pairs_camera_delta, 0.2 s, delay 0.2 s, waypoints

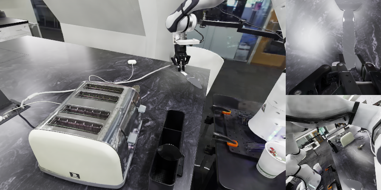R 256 -169 1052, 10 98 16, -95 15 -29, 25. Camera 464, 4 -82 -57

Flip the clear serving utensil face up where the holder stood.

position x=+1 y=-36 z=-23 rotation rx=+0.4 ry=-0.3 rz=-0.5 grip=-25
